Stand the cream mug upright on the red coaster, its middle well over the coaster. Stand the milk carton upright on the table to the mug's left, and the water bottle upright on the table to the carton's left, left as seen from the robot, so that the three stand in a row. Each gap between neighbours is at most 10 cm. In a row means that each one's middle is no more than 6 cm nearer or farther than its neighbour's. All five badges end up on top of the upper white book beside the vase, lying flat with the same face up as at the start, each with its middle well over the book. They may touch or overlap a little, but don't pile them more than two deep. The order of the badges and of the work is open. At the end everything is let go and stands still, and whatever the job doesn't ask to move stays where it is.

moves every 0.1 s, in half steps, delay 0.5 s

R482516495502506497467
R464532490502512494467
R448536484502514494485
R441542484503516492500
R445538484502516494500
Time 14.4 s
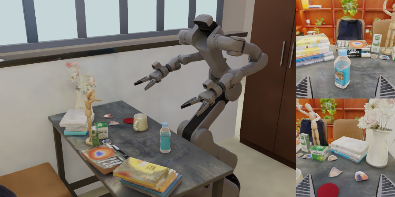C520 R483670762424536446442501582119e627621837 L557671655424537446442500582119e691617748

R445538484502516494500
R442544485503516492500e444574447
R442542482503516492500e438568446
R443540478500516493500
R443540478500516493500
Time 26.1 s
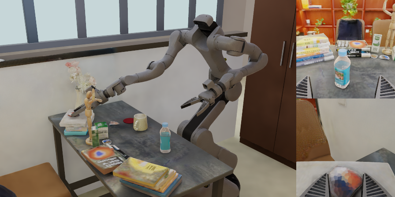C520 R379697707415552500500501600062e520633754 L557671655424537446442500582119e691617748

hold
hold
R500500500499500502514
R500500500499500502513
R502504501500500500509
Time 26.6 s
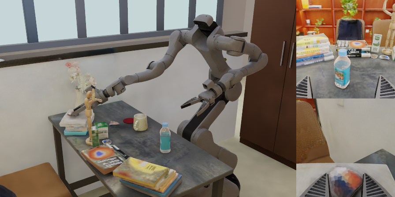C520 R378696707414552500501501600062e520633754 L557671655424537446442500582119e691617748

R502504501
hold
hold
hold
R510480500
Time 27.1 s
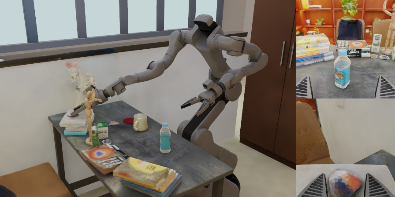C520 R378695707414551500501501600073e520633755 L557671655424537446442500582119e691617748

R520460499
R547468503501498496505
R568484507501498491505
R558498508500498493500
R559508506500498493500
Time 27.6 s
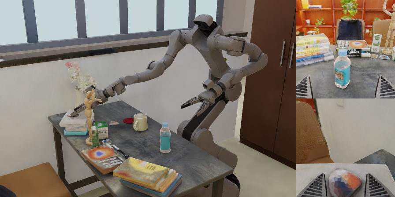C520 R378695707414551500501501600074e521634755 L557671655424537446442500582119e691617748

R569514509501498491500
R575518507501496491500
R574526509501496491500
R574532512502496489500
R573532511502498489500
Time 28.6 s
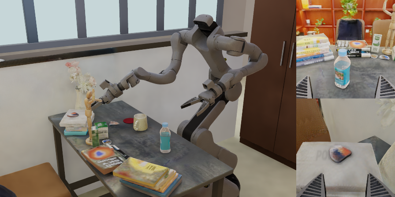C520 R405692712420559498498501600078e541649760 L557671655424537446442500582119e691617748

R570540511501498491500
R564538512501498491500
R556532514503498492500
R548528511502498494500
R539524510
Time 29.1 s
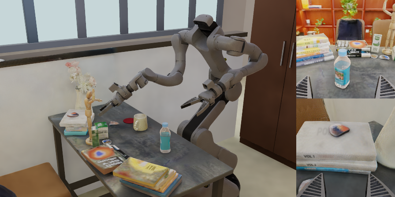C520 R422699714424565496496501600078e553653763 L557671655424537446442500582119e691617748

R529518508
R522512507501500496500
R517508507
R518510505
R517510504
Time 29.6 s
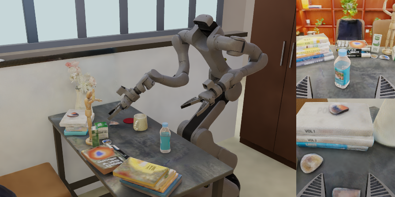C520 R436707716428569495494501600078e563654766 L557671655424537446442500582119e691617748

R512506503
R509504504501500498500
R509504504
R512506503
R511506502
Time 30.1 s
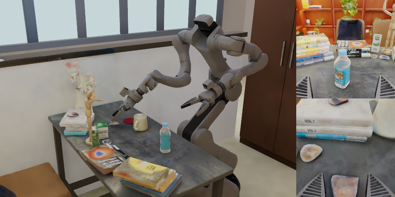C520 R441710717429570495493501600078e567655768 L557671655424537446442500582119e691617748

R505504503
hold
hold
hold
hold
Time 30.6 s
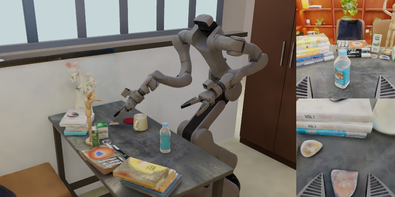C520 R443711717430571495493501600078e569655769 L557671655424537446442500582119e691617748

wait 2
R487504498499500497500
R478510497
R480510491
R487512491
R487512494
R491512496
R493512495
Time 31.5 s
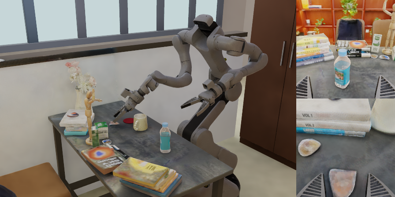C520 R442712718430572495494501600078e569655768 L557671655424537446442500582119e691617748

R497512498
R497512498
R498510499
R498510499
R498510499
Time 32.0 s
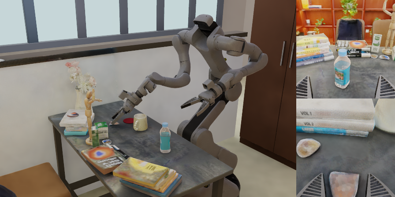C520 R440715717431572495493501600078e566655768 L557671655424537446442500582119e691617748

R500508500
R500504500
R500504500500498500495
R500504500500498500495
R500502500500500500491
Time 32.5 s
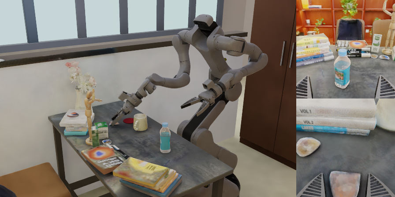C520 R439717717430572495493501600078e565656768 L557671655424537446442500582119e691617748

R501500498498500499491
R501500498498500499491
R500502500500500500491
R500502500500500500491
R500502500500500500491
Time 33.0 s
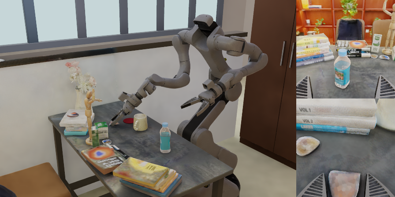C520 R439717717430572495493501600071e565656769 L557671655424537446442500582119e691617748

R500500500500500500491
R500500500500500500491
R500500500500500500495
R500500500500500500495
R500500500500500500495
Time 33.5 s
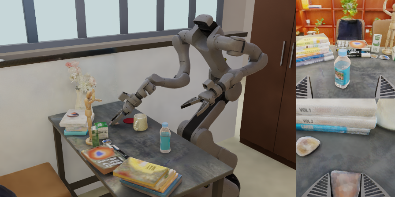C520 R439717717431572494493501600054e565656769 L557671655424537446442500582119e691617748

R500500500500500500506
hold
hold
R503478499
R504456501
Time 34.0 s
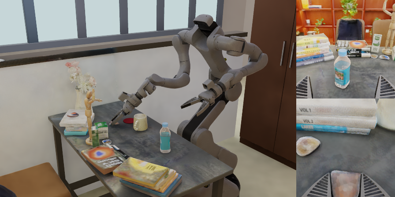C520 R439717717431572494493501600054e565656769 L557671655424537446442500582119e691617748

R486440500502502501500
R465434498501504503500
R436428498498506506500
R419428498498506506500
R421438499501506506500
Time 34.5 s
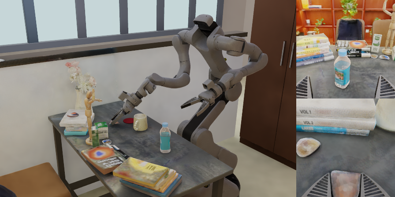C520 R440715717431572495493501600054e565655768 L557671655424537446442500582119e691617748

R427448496501506506500
R435456499501506506500
R431460501500506507500
R425464504500508507500
R425468507500508507500e454470478
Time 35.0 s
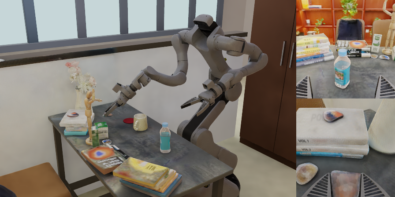C520 R427701718428570498498501600054e557651761 L557671655424537446442500582119e691617748

R425470504502508508500
R432478497500506507500
R438480502500506507500
R457482507501506506500
R465492505
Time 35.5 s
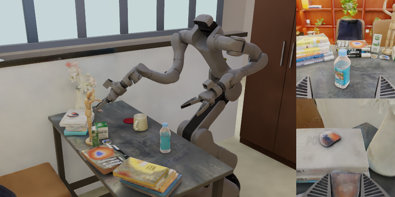C520 R411693719426567502503500600054e544646756 L557671655424537446442500582119e691617748

R467500506
R469502506501504503500
R475498505
R485500504
R489502505
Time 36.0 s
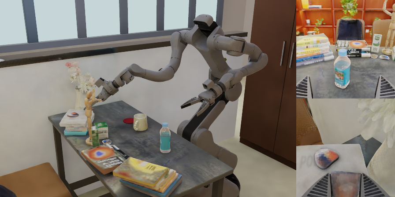C520 R398691718424564506508501600054e535641754 L557671655424537446442500582119e691617748

R492506504
R494506505
R494504505
R494506505
R497506505
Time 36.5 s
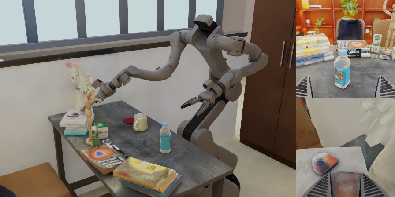C520 R394693719423564507509501600054e531639753 L557671655424537446442500582119e691617748

R497502505
R497498505
R497498505
R497498505
R497496505
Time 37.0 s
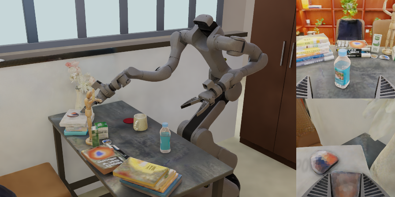C520 R393695718423564506509501600054e531639754 L557671655424537446442500582119e691617748

R498498503
R498498503
hold
hold
hold
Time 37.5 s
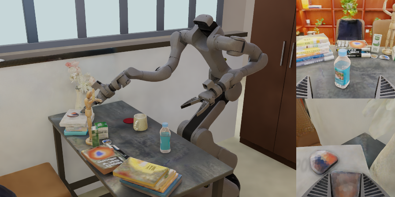C520 R393696719423563507510501600054e531639754 L557671655424537446442500582119e691617748

hold
R500500500500500500514
R500500500500500500513
R500500500500500500508
hold
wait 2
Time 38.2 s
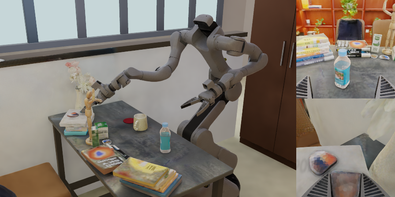C520 R393695719423563507510501600056e531639754 L557671655424537446442500582119e691617748

R511478498
R522456496500496500500
R543468486502482497506
R557486481503472492506
R565506479503466488500
R565510479505462489500
R562512480505462489500
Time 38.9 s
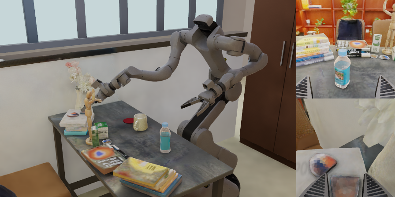C520 R393692719422563507510501600065e532640754 L557671655424537446442500582119e691617748

R560514483505462489500
R556520478505462489500
R553528476505462489500
R542542485508462491500e430526602
R535558488511460491500e436514594
